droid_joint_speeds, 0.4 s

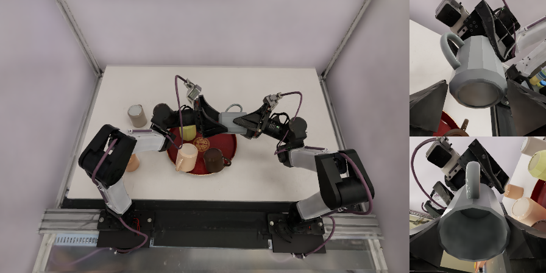R joints 13 86 28 71 -54 87, 282 -80 238, 38 92 13, 28 2 -96, 75. L joints -31 100 46 73 52 -48, 284 -35 241, 10 -99 14, -86 -2 51, 86. Camera -181 16 939, 50 1 -86, 2 -100 0

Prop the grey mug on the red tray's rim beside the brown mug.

[0.00, 0.00, 0.00, 0.00, 0.00, 0.00, 0.43, -0.02, -0.01, -0.02, 0.01, -0.01, 0.02, 0.43]
